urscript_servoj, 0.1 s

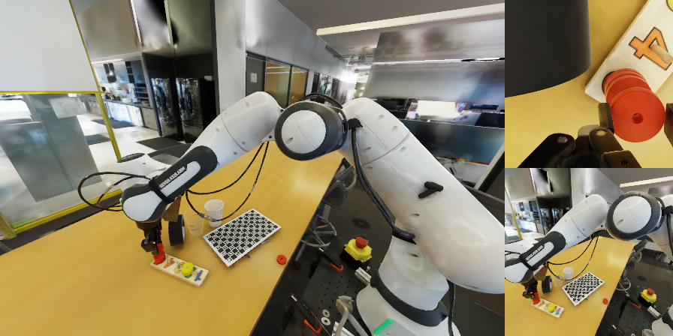R joints 16 50 16 -80 -17 128 -20, 643 349 82, 0 0 -100, -84 55 0, 36. Camera 108 450 609, 60 -67 -43, -74 -68 3
servoj([0.2813, 0.8691, 0.2843, -1.3904, -0.2904, 2.2261, -0.3532])
rq_move(146)

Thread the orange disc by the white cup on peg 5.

servoj([0.2813, 0.8740, 0.2839, -1.3889, -0.2919, 2.2303, -0.3586])
rq_move(255)
